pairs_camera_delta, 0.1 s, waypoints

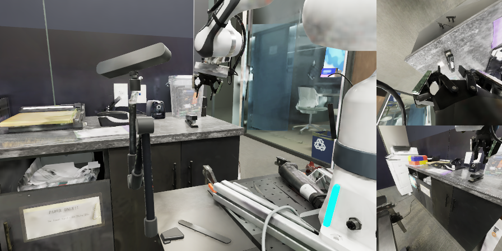R 73 -132 1104, -14 83 54, -98 -21 5, 62. Camera 246, 0 -98 -20

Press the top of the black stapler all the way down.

position x=-23 y=+15 z=+32 rotation rx=+3.0 ry=-7.1 rz=-7.5 grip=+1
